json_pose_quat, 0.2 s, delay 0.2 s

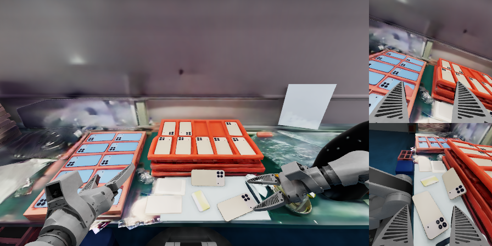R 229 -249 111, 16 73 -66, 99 -15 7, 102. L 218 264 260, 93 1 -36, 12 -95 30, 119. Base. Camera -117 26 676, 84 0 -54, 0 -100 0
{"right": {"position": [0.229, -0.249, 0.111], "rotation": [0.242, -0.682, -0.606, -0.331], "gripper": 0.102}, "left": {"position": [0.218, 0.264, 0.260], "rotation": [0.089, 0.812, 0.136, 0.560], "gripper": 0.119}, "base": [0.000, 0.000, 0.000]}

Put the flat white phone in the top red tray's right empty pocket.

{"right": {"position": [0.226, -0.246, 0.074], "rotation": [0.286, -0.606, -0.698, -0.253], "gripper": 0.099}}
